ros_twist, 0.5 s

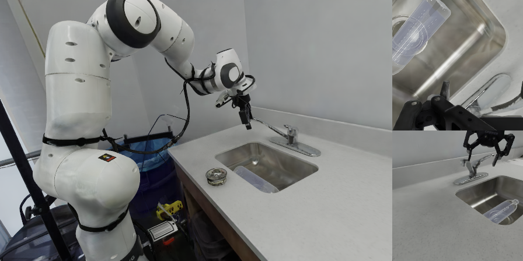R 647 218 130, 28 -1 -96, 73 65 20, 88. Camera 69 -427 430, 40 86 -32, 87 -47 -17

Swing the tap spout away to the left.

twist: {linear: {x: 0.069, y: 0.042, z: -0.002}, angular: {x: 0.10, y: 0.04, z: -0.38}}
gripper: {position: 0.088}
